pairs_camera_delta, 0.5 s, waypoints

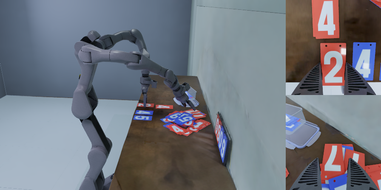R 367 98 1969, 51 61 61, 60 25 -76, 90. L 21 73 2118, -1 94 34, -11 34 -93, 73. Camera 830, 0 -94 -34

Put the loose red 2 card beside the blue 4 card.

R: position x=+0 y=+2 z=+2 rotation rx=+0.0 ry=+0.4 rz=+0.2 grip=+1 | L: position x=+1 y=+2 z=-3 rotation rx=+0.0 ry=-0.1 rz=-0.3 grip=-3
